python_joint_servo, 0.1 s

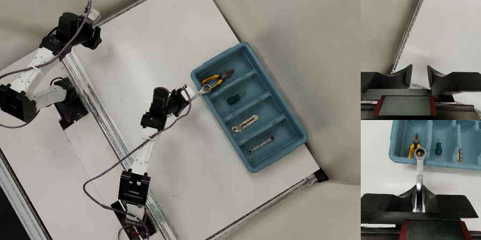R joints 45 118 90 -15 37 23, 435 5 119, 84 0 -55, 5 -100 8, 19. L joints 32 60 45 -31 7 6, 249 447 144, 64 27 -72, 39 -92 1, 47. Camera 294 -176 1340, 6 10 -99, 85 -52 0
right.servo_j([0.794, 2.062, 1.565, -0.254, 0.642, 0.407])
right.gripper.move(0.019)
left.servo_j([0.566, 1.053, 0.779, -0.534, 0.119, 0.105])
left.gripper.move(0.047)

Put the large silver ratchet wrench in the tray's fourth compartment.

right.servo_j([0.709, 1.980, 1.511, -0.162, 0.547, 0.332])
right.gripper.move(0.000)
left.gripper.move(0.046)
